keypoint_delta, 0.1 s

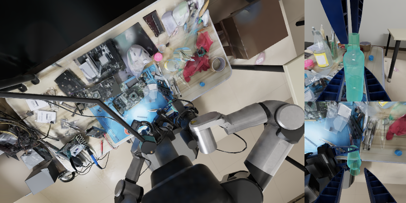R 271 815 -281, 0 100 0, 81 0 58, 42. L 274 903 -275, 64 3 76, 77 0 -64, 36. Camera 1003, 15 95 -26, 99 -15 0

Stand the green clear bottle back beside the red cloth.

R499506501496500497503500501 L500500500472500523527500477
